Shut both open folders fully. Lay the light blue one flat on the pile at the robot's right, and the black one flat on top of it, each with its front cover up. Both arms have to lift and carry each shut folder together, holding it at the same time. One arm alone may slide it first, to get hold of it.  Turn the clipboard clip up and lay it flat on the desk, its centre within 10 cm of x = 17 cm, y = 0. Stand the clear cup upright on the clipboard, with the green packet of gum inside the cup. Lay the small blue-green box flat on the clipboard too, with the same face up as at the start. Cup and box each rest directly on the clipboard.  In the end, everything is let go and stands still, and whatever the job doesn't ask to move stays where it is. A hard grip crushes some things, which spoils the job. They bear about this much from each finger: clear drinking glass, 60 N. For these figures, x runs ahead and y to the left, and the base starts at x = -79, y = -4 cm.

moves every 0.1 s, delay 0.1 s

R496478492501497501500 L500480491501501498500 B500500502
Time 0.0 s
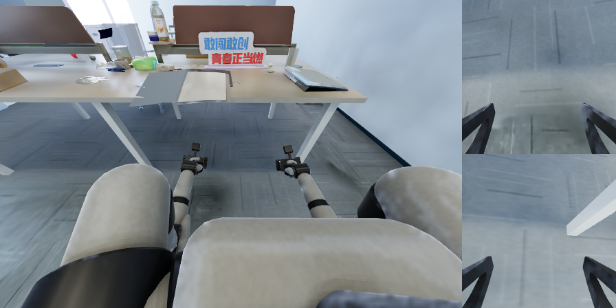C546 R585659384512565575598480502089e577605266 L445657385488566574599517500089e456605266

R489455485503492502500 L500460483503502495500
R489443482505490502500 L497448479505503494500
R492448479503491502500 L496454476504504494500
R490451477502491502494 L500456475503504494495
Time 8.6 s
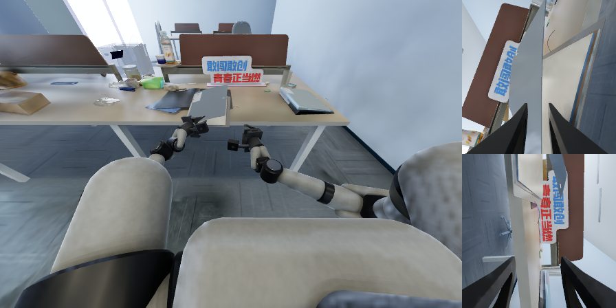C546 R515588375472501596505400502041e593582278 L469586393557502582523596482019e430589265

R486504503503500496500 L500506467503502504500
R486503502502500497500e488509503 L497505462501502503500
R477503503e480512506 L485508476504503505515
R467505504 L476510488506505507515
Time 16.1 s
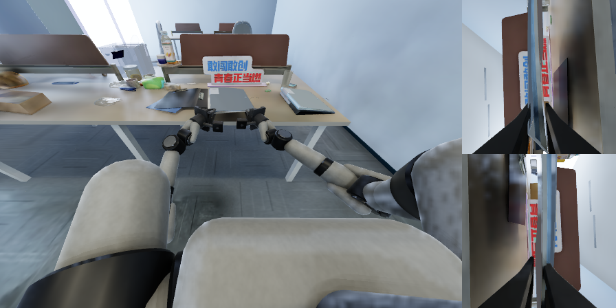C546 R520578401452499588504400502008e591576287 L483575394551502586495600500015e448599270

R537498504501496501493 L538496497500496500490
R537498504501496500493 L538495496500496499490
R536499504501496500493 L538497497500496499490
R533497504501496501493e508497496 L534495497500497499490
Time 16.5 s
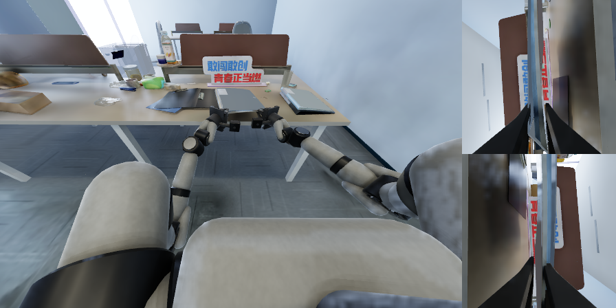C546 R535578403447500585505400503008e598573285 L498575394545504589494600499015e456602269

R522495503e504502497 L523495498
R518496503501499501493 L518496498501498500490
R517499503500498500493 L519498498
R517497502 L518497498500499499490
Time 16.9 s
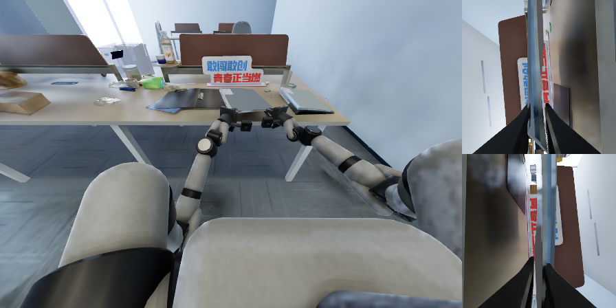C546 R543578404443499582506400503008e600572284 L507574393541504591493600498015e461604270

R514495502501499500493 L515497498500499499490
R513496503e499504500 L513497499
R510496503502499501493e498506500 L511498499
R509498503 L509498499500499499490
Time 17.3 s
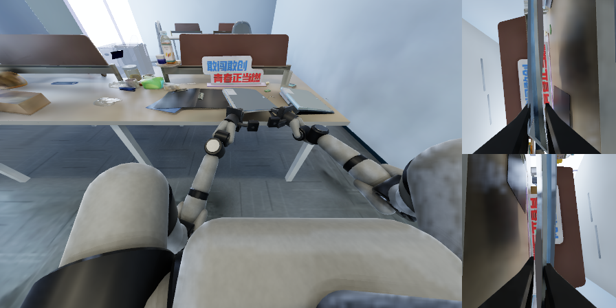C546 R549577404441499581506400503008e601571284 L513574392540504592493600498015e464604270

R508499502 L508499500
R509497502501500500493 L509498499e501499503
R509497502 L510498499e500499503
R507496502 L507497499
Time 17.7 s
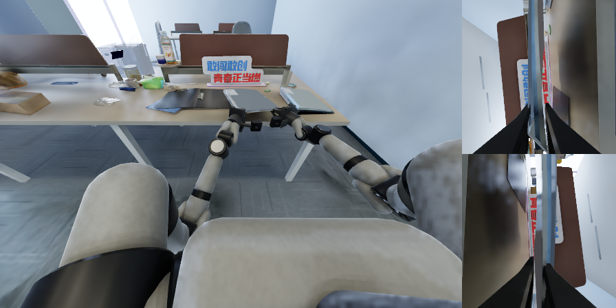C546 R551578404440499580507400504008e600572284 L516574392538505592493600497015e466604270

R503496502e498504500 L503496500
R502496502e498504500 L503497499
R502498502 L502497499
R502499502 L501498500
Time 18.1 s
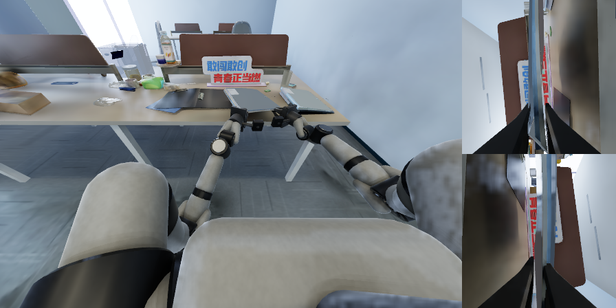C546 R552577404440498580507400503008e600572284 L517574392538505592493600498014e466604271

R502499502
R501499501 L502498499
R501499501 L502499499
R502500501
R502500501
R502500501
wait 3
B503497496
B507493492
B510489489
B513487488
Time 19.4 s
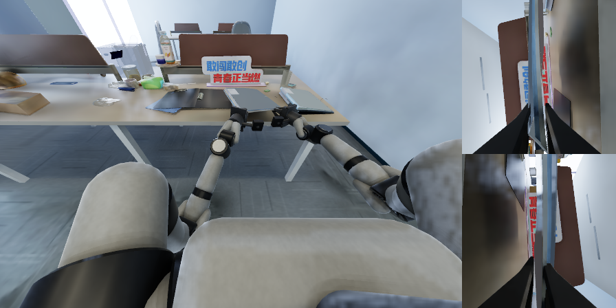C546 R553577405440498580507400503008e600572284 L517573393539505592493600498014e466604271

B514486487
B514486487
B514486487
B514486487
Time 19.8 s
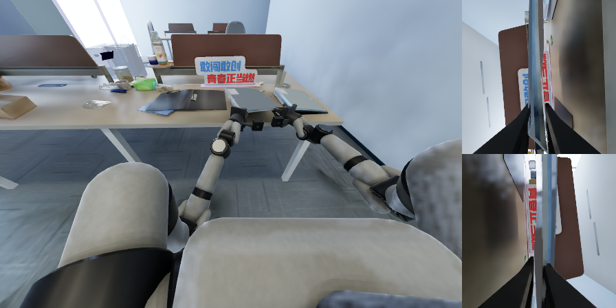C545 R556574410440498580507400503008e604569289 L520570397538505592493600498014e469600276

B514486487
B514486487
B514486487
B514486487
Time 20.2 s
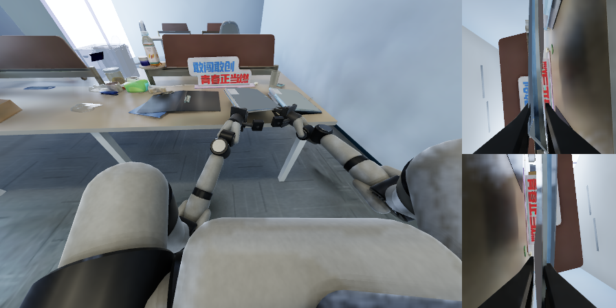C546 R556577406441498581507400503008e602572284 L520573394540505592493600498014e468604273

B514486487
B514486488
B514486488
B514486488
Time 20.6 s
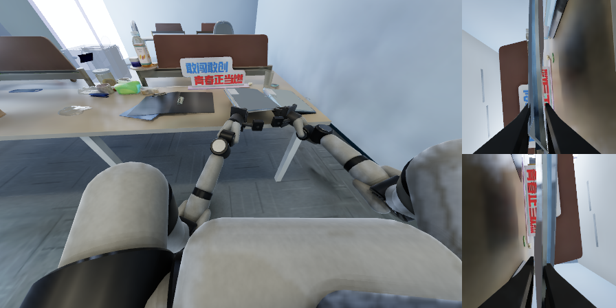C546 R556579404440498580507400503008e604574283 L521575392538505592494600498014e470606270

B514486487
B514486487
B514486487
B514486487
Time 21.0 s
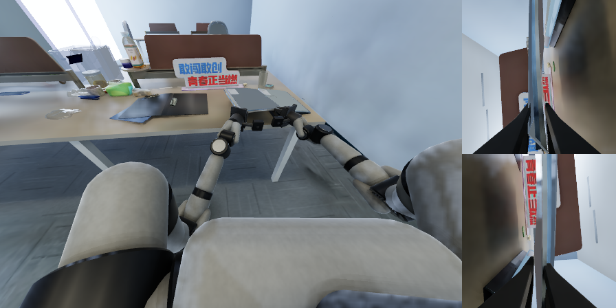C546 R555575404441498581507400503008e601571283 L519572392539505592493600498014e467602271

B515486487
B515486487
B515486487
B514486487
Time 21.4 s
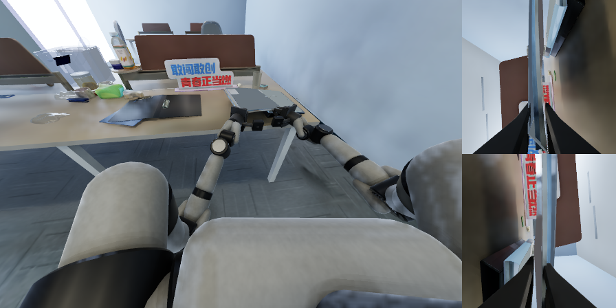C546 R553575405440498580507400503008e600571284 L517572393539505592494600498014e466602272

B514486488
B514486488
B514486487
B514486487
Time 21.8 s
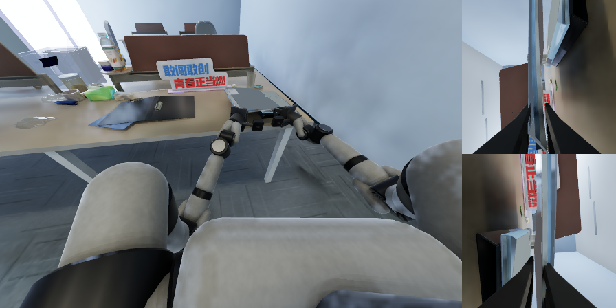C546 R554576406440498580507400503008e601572285 L518573394539505592494600498014e467603272

B514486487
B514487487
B514487487
B514487487
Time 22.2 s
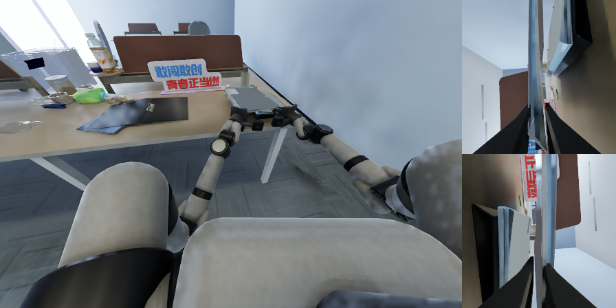C546 R554576405440498580507400503008e602571285 L518573392538505592494600498015e468603270

B514486488
B514486487
B514486487
B515486487
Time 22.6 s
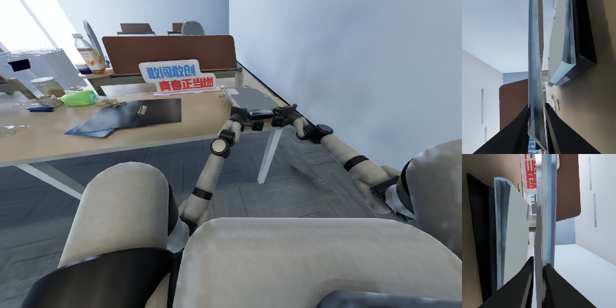C546 R552576405440498580507400503008e600572284 L517573393539505592494600498015e466603271

B515486487
B515486487
B514486488
B514486488
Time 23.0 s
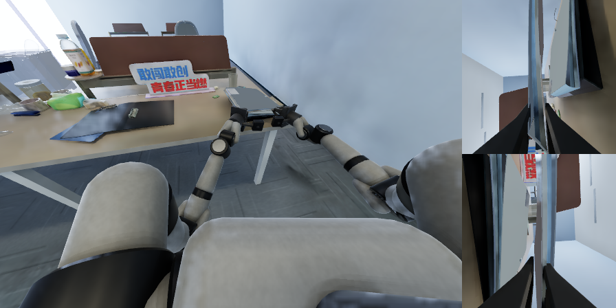C546 R554576405441498581507400503008e600571284 L518572393539505592494600498015e466603272

B514486487
B511490491
B507494495
B504497498
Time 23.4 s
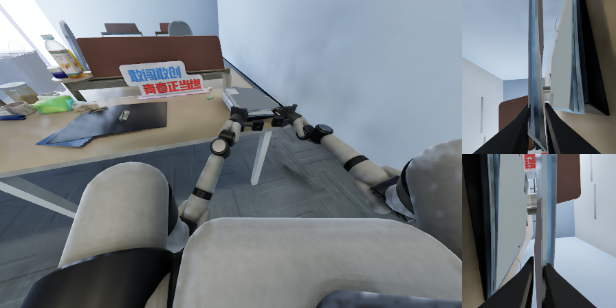C547 R555581403442498581507400503008e600576281 L519577391540505591493600498015e466608270

hold
hold
hold
R498505512498499501493 L498503513498499501490
R497508524496499501493 L496505526496499502490
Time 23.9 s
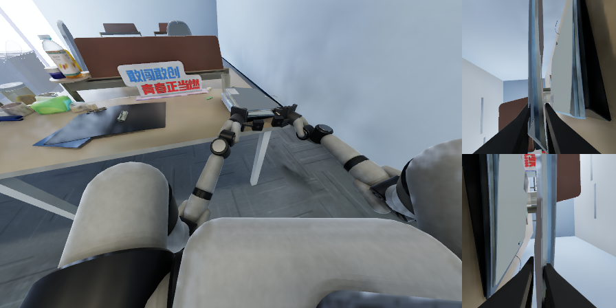C547 R554581403441498581507400503008e599575282 L518577391540505592493600497015e466607271

R495509529495499501493 L496506532495499501490
R493507527495499501493 L494505531496499501490
R493511518496499500493 L494509521496499500490
R492514510497499500493 L494512513497499500490
